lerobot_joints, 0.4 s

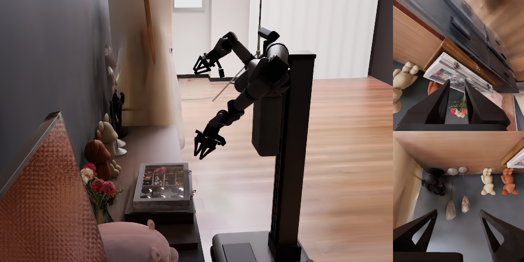R joints 46 72 123 -141 12 -67 -76, 280 -253 399, 78 0 -62, 2 100 2, 89. L joints -82 68 -117 -135 -53 35 -49, 312 186 139, 47 16 -87, -60 78 -18, 30. Camera 482 1800 838, -9 -93 -34, -100 10 0
{"right_j1.pos": 46.4, "right_j2.pos": 71.6, "right_j3.pos": 122.9, "right_j4.pos": -140.9, "right_j5.pos": 12.5, "right_j6.pos": -66.9, "right_j7.pos": -76.2, "right_grip.pos": 99, "left_j1.pos": -82.2, "left_j2.pos": 68.1, "left_j3.pos": -116.9, "left_j4.pos": -135.0, "left_j5.pos": -52.9, "left_j6.pos": 34.9, "left_j7.pos": -49.3, "left_grip.pos": 33}

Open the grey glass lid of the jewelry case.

{"right_j1.pos": 46.4, "right_j2.pos": 71.6, "right_j3.pos": 122.9, "right_j4.pos": -140.9, "right_j5.pos": 12.5, "right_j6.pos": -66.9, "right_j7.pos": -76.2, "right_grip.pos": 99, "left_j1.pos": -87.2, "left_j2.pos": 66.6, "left_j3.pos": -126.2, "left_j4.pos": -132.0, "left_j5.pos": -68.1, "left_j6.pos": 31.6, "left_j7.pos": -44.9, "left_grip.pos": 33}
